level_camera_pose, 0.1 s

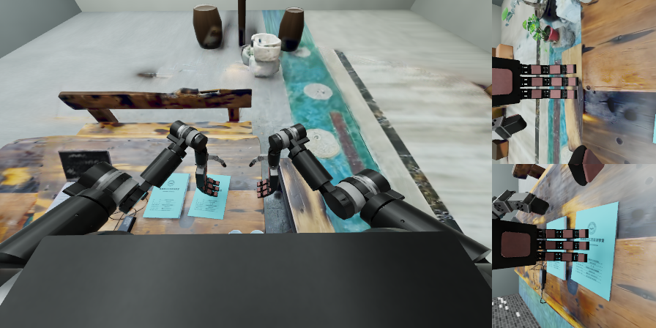R 28 760 445, -29 60 75, -27 70 -66, 117, tips -37 85 167, 68 207 224, 66 236 200, 63 255 168. L -128 771 449, 28 58 77, -14 -77 63, 117, tips -32 -92 164, 56 -216 210, 51 -241 184, 50 -261 152. Base. Camera 963, 0 84 55, 100 0 0
R507690361471560575473570434117t500500500i500500500m500500500r500500500 L468693362528558577486423563117t500500500i500500500m500500500r500500500 B500500500

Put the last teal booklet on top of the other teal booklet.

R507690361471559575473570434117i501500500m501500500r501500500 B500492500
